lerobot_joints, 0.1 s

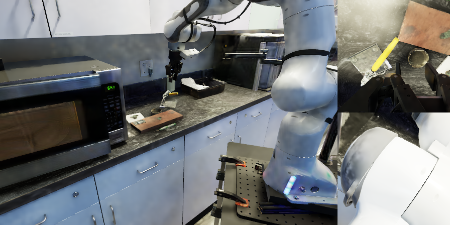R joints -47 19 7 -102 0 130 -22, 521 -432 214, 13 -5 -99, 32 95 0, 40. Camera 232 610 496, 26 -87 -41, -96 -28 -1
{"j1.pos": -47.0, "j2.pos": 19.4, "j3.pos": 7.3, "j4.pos": -102.4, "j5.pos": -0.1, "j6.pos": 129.6, "j7.pos": -21.5, "grip.pos": 46}

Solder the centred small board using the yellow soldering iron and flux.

{"j1.pos": -43.6, "j2.pos": 29.4, "j3.pos": 2.3, "j4.pos": -88.8, "j5.pos": -1.9, "j6.pos": 124.6, "j7.pos": 0.4, "grip.pos": 45}
